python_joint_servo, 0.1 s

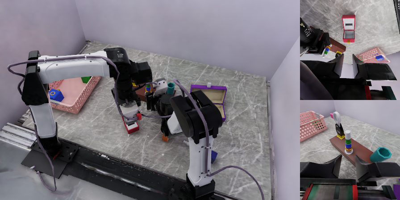R joints 38 112 34 70 -4 -1, 360 -10 75, 74 66 -13, 67 -74 0, 47. L joints -55 104 98 -83 -5 83, 230 61 169, 8 4 -100, -66 75 -2, 32. Camera -211 -204 799, 59 21 -78, 33 -95 -1
right.servo_j([0.662, 1.948, 0.597, 1.215, -0.072, -0.011])
right.gripper.move(0.047)
left.servo_j([-0.961, 1.818, 1.705, -1.456, -0.089, 1.451])
left.gripper.move(0.032)

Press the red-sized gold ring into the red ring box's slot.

right.servo_j([0.663, 1.935, 0.583, 1.236, -0.058, -0.003])
right.gripper.move(0.046)
left.gripper.move(0.033)
